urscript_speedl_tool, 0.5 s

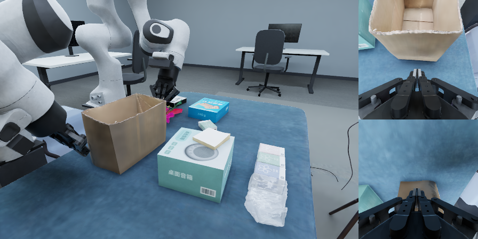R -238 273 431, 24 86 44, -87 -1 48, 1. L -73 272 732, -24 86 -44, -87 0 49, 1. Camera 373, 0 41 91, 100 -1 0

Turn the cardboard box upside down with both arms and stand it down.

speedl(in_tool([-0.028, 0.016, 0.047, 0.05, 0.01, 0.07]), a=5) # right
rq_move(255) # right
speedl(in_tool([0.031, -0.010, 0.047, -0.04, -0.01, 0.07]), a=5) # left
rq_move(255) # left
